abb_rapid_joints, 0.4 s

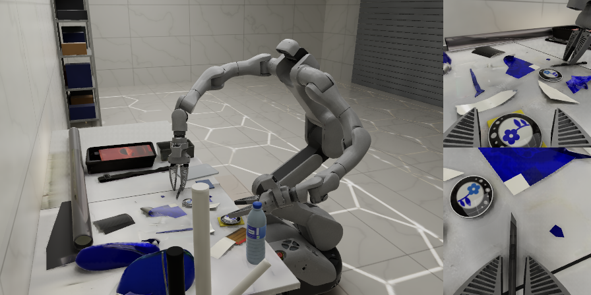R joints 35 -7 -110 -54 70 -47 27, 602 62 23, 13 30 -95, 92 -40 0, 30. L joints 82 39 -27 -88 -29 -3 -55, 453 399 61, 76 -53 -38, -57 -82 0, 99. Camera 976 1689 831, -32 -88 -34, -94 34 0
T_ROB_R: MoveAbsJ [35.0,-6.7,-109.7,-54.4,70.2,-47.2,27.3], vmax, fine, tool0;
T_ROB_R: g_MoveTo 29.9;
T_ROB_L: MoveAbsJ [82.3,38.8,-27.5,-88.0,-29.0,-2.6,-55.4], vmax, fine, tool0;
T_ROB_L: g_MoveTo 98.9;

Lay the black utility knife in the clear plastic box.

T_ROB_R: MoveAbsJ [34.4,-6.3,-109.9,-53.3,70.0,-46.7,28.0], vmax, fine, tool0;
T_ROB_R: g_MoveTo 21.1;
T_ROB_L: MoveAbsJ [82.6,38.9,-27.7,-88.4,-29.1,-2.3,-55.3], vmax, fine, tool0;
T_ROB_L: g_MoveTo 100.8;
